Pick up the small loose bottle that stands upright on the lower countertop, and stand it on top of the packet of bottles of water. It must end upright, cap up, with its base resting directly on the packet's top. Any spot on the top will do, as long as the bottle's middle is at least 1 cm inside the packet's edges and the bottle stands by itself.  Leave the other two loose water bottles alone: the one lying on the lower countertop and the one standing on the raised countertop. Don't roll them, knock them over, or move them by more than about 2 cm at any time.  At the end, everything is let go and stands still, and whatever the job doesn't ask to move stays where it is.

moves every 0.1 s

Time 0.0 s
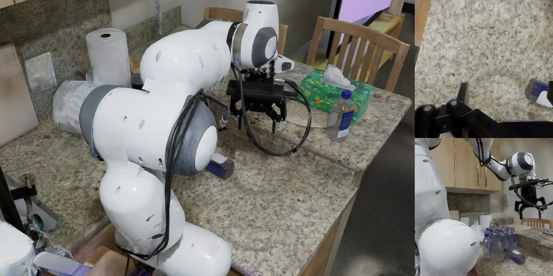C539 R534674469504599488405507531088e476595371

R490501505503498500478
R480502509505495500478
R461505518509492501480
R444507523511490501491
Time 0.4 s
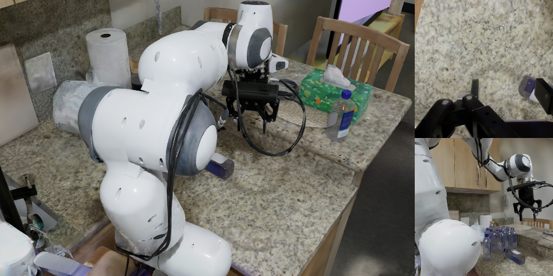C539 R531675472504599491404507529065e476595371

R432507525514488501500
R427507525516487501500
R426507524517487501500
R426507523518487501500
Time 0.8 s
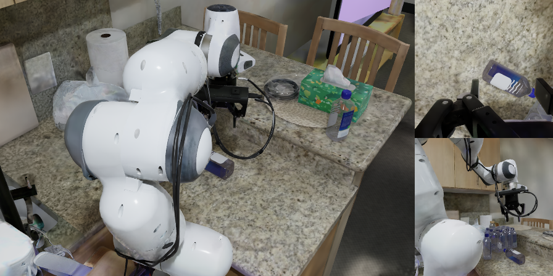C539 R508678484503600506401502514066e473596365

R427507523518487501500
R428507524518486501500
R429508524517486502500
R429509525517486502500
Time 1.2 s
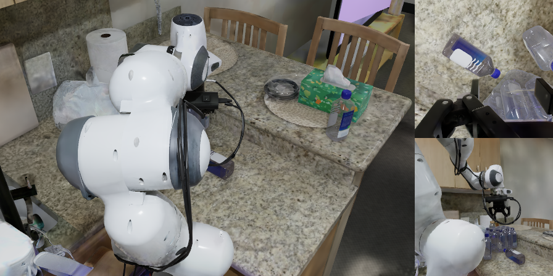C539 R486680493500597523400500500066e472597360

R431513525516487502500
R432517525515487501500
R441526522512489501500
R448535521511490501500
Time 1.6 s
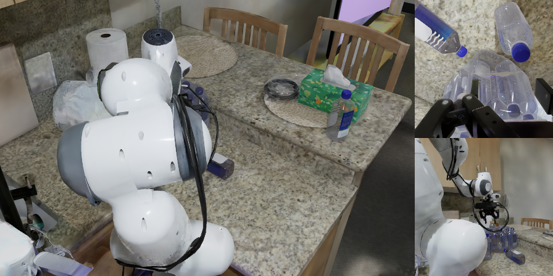C539 R466685501496593537401501488066e473597362

R466538515507493501500
R479538510504496501500
R490526506502498501500
R495513504
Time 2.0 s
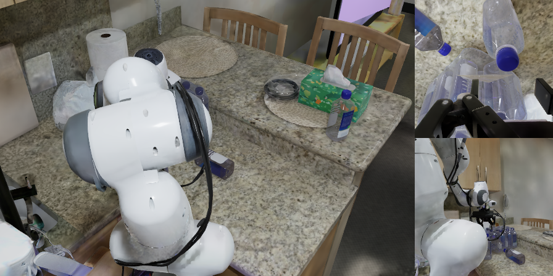C539 R460695504494591541401501484066e473596368

R496504502
R496499500
R496498500
R496498500
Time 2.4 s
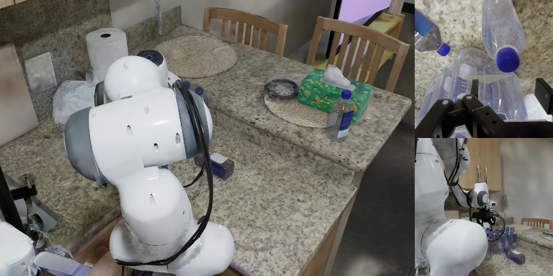C539 R460696505494591541401501484066e473595369

R497498499
R499499499
hold
hold
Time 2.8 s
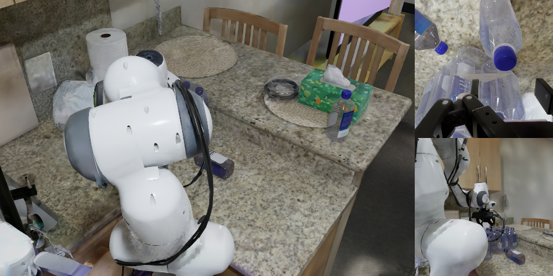C539 R459696505493591542401500483066e473595369

R501500498
R501500498
hold
hold
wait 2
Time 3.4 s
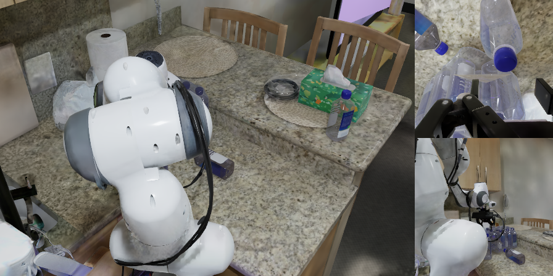C539 R459696504493591542401500483066e473595369

hold
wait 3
R498509500
R497517500
R496527500
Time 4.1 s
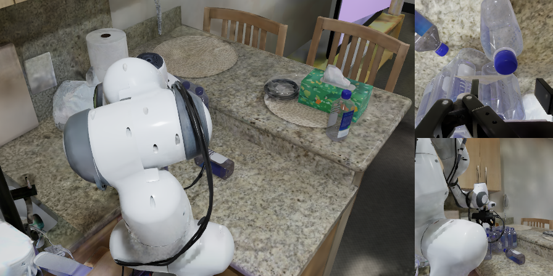C539 R459697504494590542401501483066e473595369

R496535501
R496534503499500501494
R496531504499500501494
R497520505499500501495
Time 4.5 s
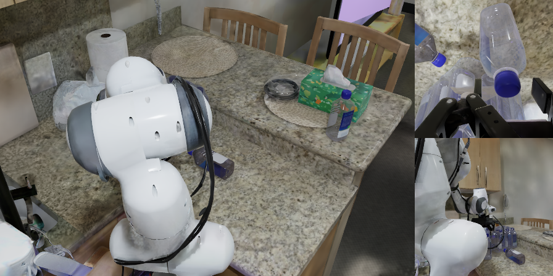C539 R459705503494590542401501483059e473595373

R496512506
R496506505
R496503505
R496503505
R497503505
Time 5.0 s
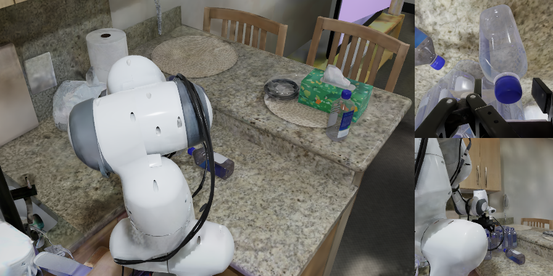C539 R459707503493591542401501483060e473595375

R497503505500500501460
R497502505500500501460
R498501504499500501460
R499500504499500501460
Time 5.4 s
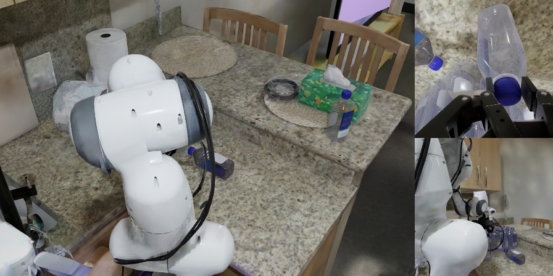C539 R458708503493591542401500483036e474595376

R499499503500500500463
R500499501500500500469
R501499500500500500469
R501499499500500500469
R501499499
R501499499
R501499499
R501499499
R501499499
R501499499
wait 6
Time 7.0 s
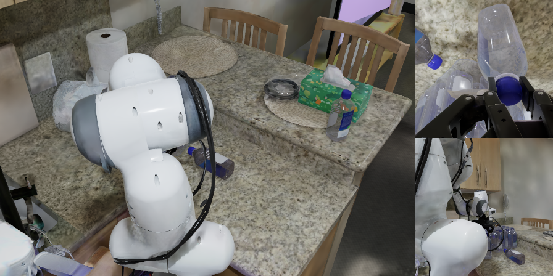C539 R458708504493591542401500483031e474595377

hold
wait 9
R501488499
R501477499
R500454500
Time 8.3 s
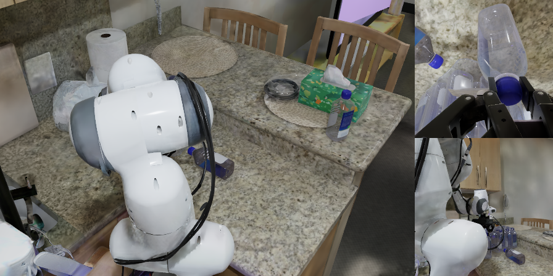C539 R458705504493591541401500483031e474595374

R499435501
R499421502
R500415502
R501415507
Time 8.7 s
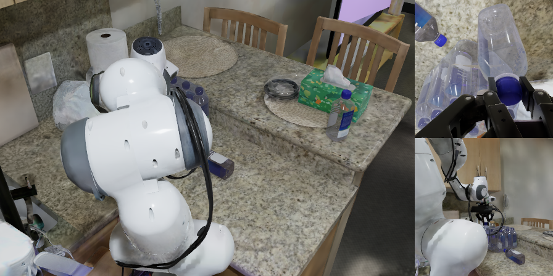C539 R458687504492591541402499482031e473596364

R503418513
R505425528
R508431541
R512444560499502497490
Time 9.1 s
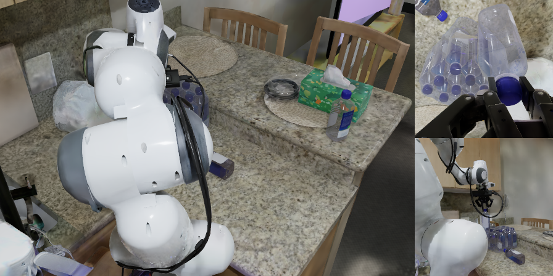C539 R456661506490590543402498481031e473597359

R513456576498503497490
R513474591497503498490
R513488600497504498490
R512503606497504499490
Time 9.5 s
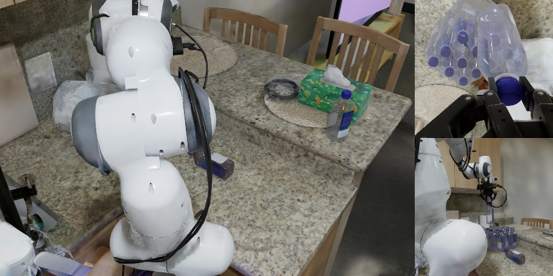C539 R459647526491590544402500480031e475595377

R510513607497504499490
R509522601497504499490
R508527595498504500490
R508531579499504500490
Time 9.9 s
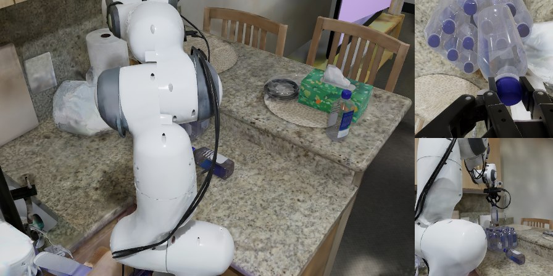C539 R460650547492590542402500480031e478597400

R508533565499504500490
R507531546500504500490
R505527533500504500490
R504521524501504500490
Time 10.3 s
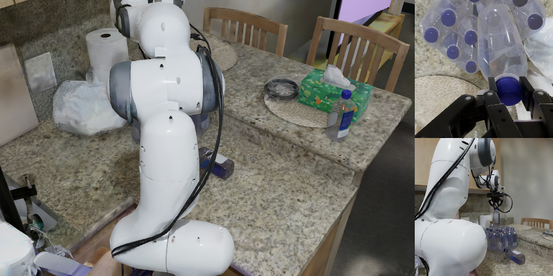C539 R461659558491591540402499480031e480602413

R504517519502504499490
R504513517502504499490
R504511516502503499490
R504510516502503499490
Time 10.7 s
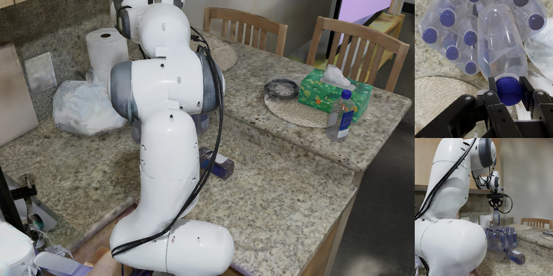C539 R461660559491591539402499480031e480603414

R505510516502503499490
R505510516502504499490
R505510516502504499490
R504509514502503500490
R503506511
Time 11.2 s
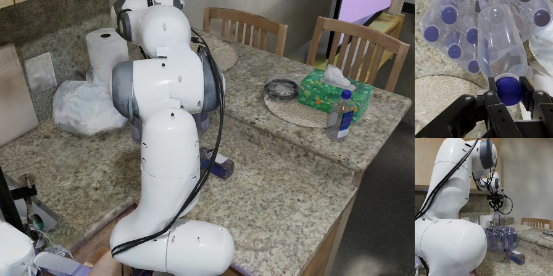C539 R461662562493591541402500482031e480603416

R503503506
R502503502
R501502499
R500502498
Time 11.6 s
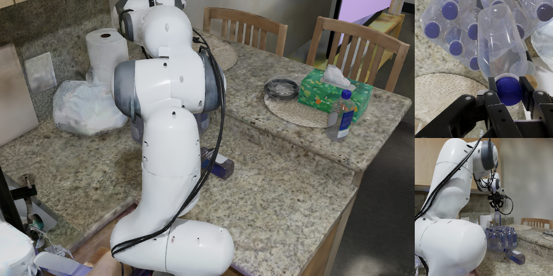C539 R462662564493590542401500483031e481604417

R500502498
R500502498
R500502498
R500502498
R500502498
R500502498
R500502498
R500502498
R500502498
R500502498
R500502498
R500502498
R500502498
R500502498499500500522
R500502498499500500522
R500502498499500500522
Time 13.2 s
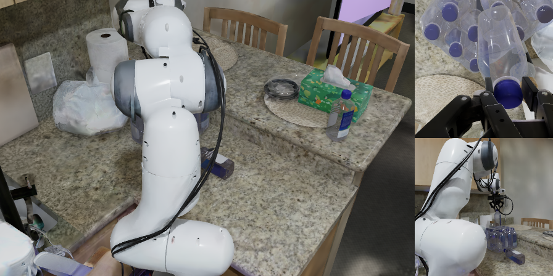C539 R462663563493591541401500483037e481604417

R500499499500500500515
R500493500501500500505
R500490501
R500490501
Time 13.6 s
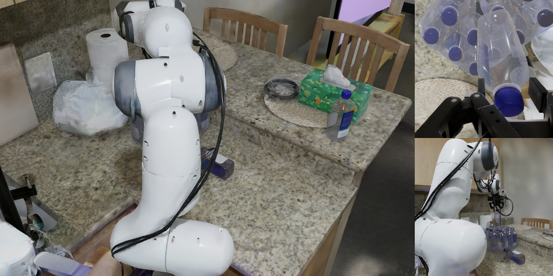C539 R462665563493591540401500483053e481604417

R500491501
R500493500
R500496500
hold
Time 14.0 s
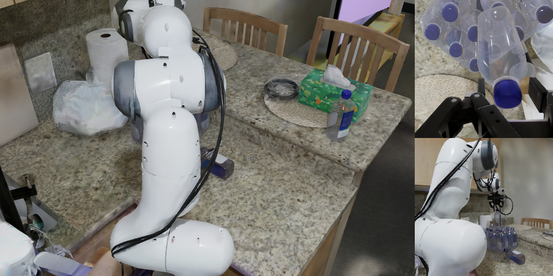C539 R462663563493591542401500483053e481604417

hold
R501495497500500500535
R501488494500500500535
R502475488500500500533
